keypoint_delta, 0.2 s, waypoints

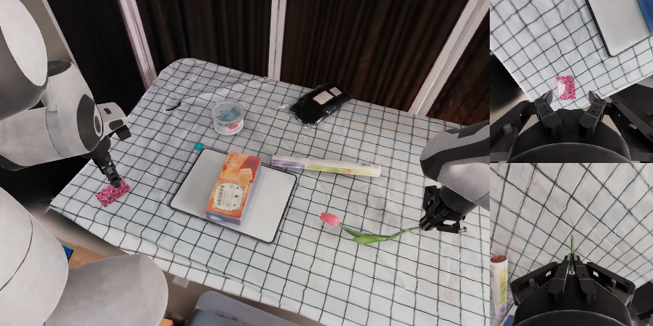R 443 748 380, -17 98 -4, 25 0 -97, 5. L -349 703 500, 0 100 0, 61 0 -79, 76. Camera 795, 0 80 60, 100 1 0

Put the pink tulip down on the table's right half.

R500500500501500495499500505 L487517505508500500492500499
